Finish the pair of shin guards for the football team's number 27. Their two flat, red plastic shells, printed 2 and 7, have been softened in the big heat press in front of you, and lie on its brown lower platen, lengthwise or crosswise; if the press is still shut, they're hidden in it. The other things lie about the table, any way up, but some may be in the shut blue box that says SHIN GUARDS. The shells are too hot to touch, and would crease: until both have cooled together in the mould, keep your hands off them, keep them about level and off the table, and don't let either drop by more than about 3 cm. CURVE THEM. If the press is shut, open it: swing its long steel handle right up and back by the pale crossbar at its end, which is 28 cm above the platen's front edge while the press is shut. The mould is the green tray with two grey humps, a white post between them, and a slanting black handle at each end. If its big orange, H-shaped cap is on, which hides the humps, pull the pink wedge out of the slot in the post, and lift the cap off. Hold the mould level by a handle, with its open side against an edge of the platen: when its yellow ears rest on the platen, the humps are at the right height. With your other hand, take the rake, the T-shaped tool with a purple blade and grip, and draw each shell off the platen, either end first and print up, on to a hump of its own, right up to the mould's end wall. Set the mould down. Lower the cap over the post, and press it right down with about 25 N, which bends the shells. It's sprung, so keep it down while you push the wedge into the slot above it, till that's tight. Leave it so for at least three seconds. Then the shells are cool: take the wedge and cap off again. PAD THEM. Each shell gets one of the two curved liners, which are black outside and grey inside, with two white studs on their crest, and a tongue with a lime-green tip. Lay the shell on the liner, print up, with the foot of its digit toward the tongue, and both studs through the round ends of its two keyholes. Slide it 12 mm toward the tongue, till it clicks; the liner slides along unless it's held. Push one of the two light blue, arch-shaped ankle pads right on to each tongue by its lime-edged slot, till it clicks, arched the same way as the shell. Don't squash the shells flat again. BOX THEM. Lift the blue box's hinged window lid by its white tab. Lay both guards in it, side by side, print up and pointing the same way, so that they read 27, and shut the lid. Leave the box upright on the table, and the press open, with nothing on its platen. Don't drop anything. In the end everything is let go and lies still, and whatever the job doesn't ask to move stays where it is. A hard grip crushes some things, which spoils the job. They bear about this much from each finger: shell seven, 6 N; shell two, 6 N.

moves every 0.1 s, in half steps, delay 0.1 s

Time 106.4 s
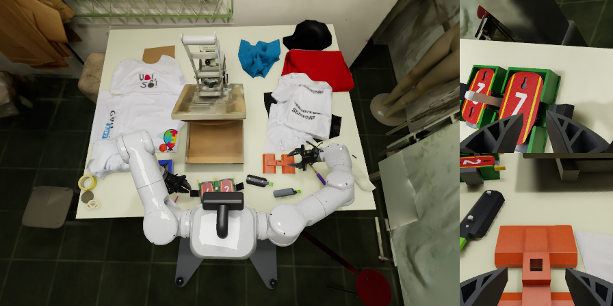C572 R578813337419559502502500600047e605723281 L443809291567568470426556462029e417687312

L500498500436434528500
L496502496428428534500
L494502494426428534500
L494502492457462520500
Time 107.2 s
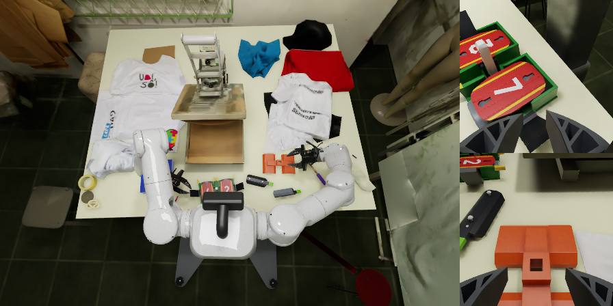C572 R578813337419559502502500600047e605723281 L443808292567568470456503410029e426689315

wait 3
L498502502500494500500e490500497
L492504508502480502500e476498495
L481508513504462506500e459496488
L469510516505446510500e443492481
L455512516505432512500e429492472
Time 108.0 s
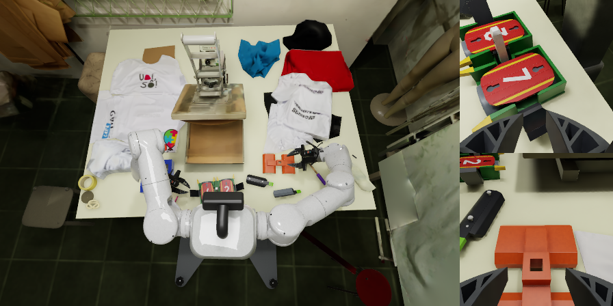C572 R578813337419559502502500600047e605723281 L439810294569572488479504402029e419689313

L439516511503420516500e418494463
L426520494499414520500e414496455
L419520471493410522500e413498449
L419520447487410521500e415500443
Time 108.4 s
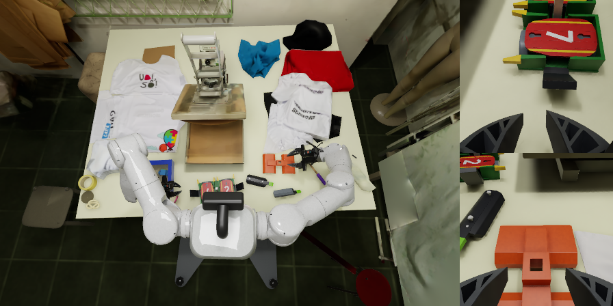C572 R578813337419559502502500600047e605723281 L424815293552581525538505408029e404688305

L428520426483416521500e421504439
L443518411479422519500e429506438
L463514404475432515500e441508443
L481508409477444511500e453508449
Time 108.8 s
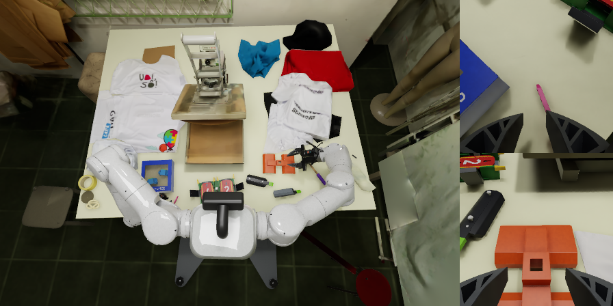C572 R578813337419559502502500600047e605723281 L411819276522592533581502441029e391689295

L494504428482458505500e464508460
L498502456490474503500e479506475
L501500484496490502500e491502487
L502500496
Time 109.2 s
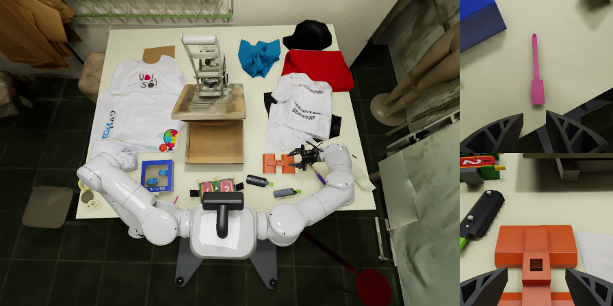C572 R578813337419559502502500600047e605723281 L410819265513595528591500458029e385691289

hold
hold
hold
R494512500 L504510506
R488522499 L506522508502496500500
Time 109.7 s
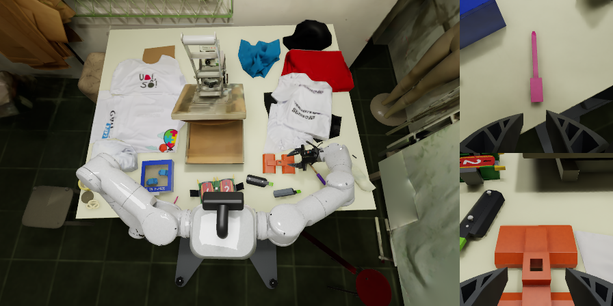C572 R578814337419559502502500600047e605723281 L410820266512595528591500459029e384691288

R482526501 L507526510
R484526501 L506526506500494500500
R484528499 L506526508
R484526499 L506526508500496500500
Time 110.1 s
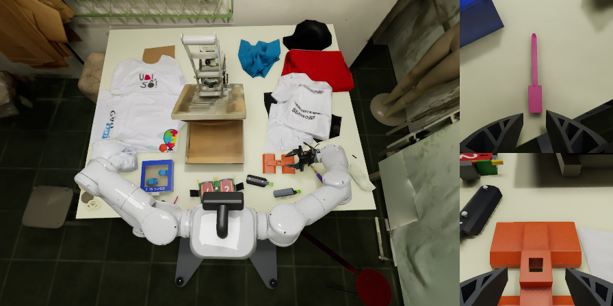C572 R575819337419559502502500600047e603726283 L412825267512595529592500462029e381695285

R482524499 L506526508
R482524501 L504526506
R482526499 L502528506
R480526499 L502528506
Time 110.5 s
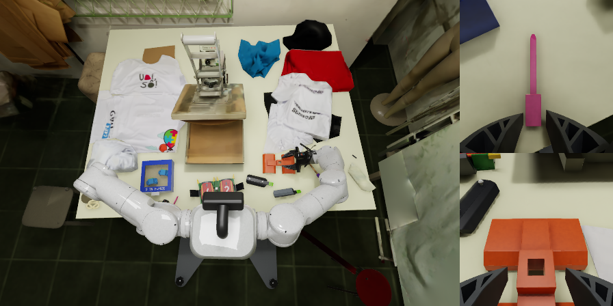C572 R572824337419559502502500600047e601729285 L413830269511595529593500462029e379699281

R480524499 L502528506
R482522499 L502526506
R490514499 L500516502
R496506500 L500506498
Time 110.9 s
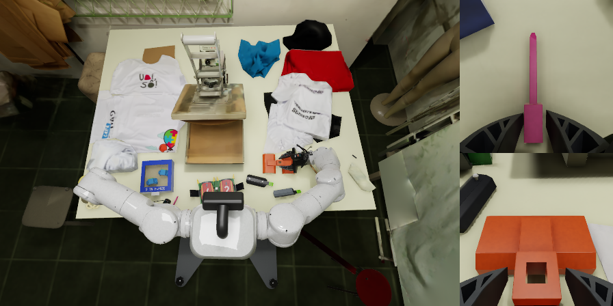C572 R569827337419559502502500600047e600731286 L414834271511595529593500463029e377702278

R498500500500498498460 L498502498500498500470
R498500500500498498460 L498500500500498500470
R498498502500500500466e502504492 L498500500500500500484
R500498502500500500469e502506492 L498500502500500500487
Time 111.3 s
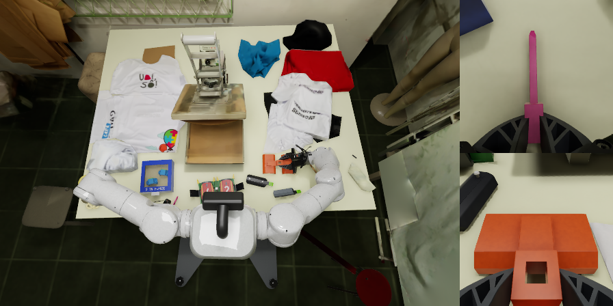C572 R569828337420559501501500600032e599731286 L414835270511595529593500463013e377702278

R500498502502500500469 L498500502500500500487
R500500502500500500469 L498500502500500500487
R492456498 L498458502500502500490
R484414495 L498416502500506500490
